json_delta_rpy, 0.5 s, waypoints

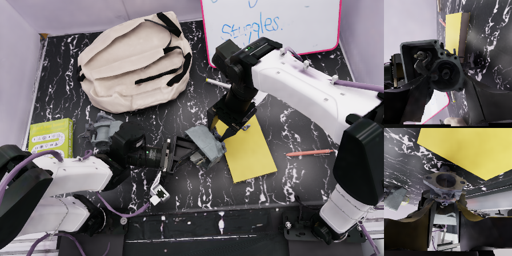R 230 -39 116, -19 22 -96, -65 -76 -4, 38. L 181 30 82, -9 -96 -27, -10 28 -95, 62. Camera 9 -19 717, 36 8 -93, 2 -100 -8

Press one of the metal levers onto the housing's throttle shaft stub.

{"right": {"position": {"x": -1.0, "y": 2.2, "z": -6.9}, "rotation": {"roll": 0.6, "pitch": 0.5, "yaw": 0.2}, "grip": 0.00}, "left": {"position": {"x": 0.8, "y": 1.1, "z": -1.8}, "rotation": {"roll": 0.5, "pitch": 0.6, "yaw": 0.2}, "grip": 0.25}}
